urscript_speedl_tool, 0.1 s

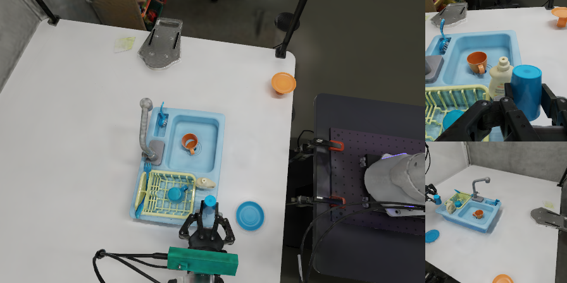R -9 622 23, 7 45 89, 99 8 -12, 36. Camera 829, 0 95 32, 100 0 0

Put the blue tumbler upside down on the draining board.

speedl(in_tool([-0.006, -0.046, 0.067, -0.02, 0.56, -0.10]), a=5)
rq_move(255)
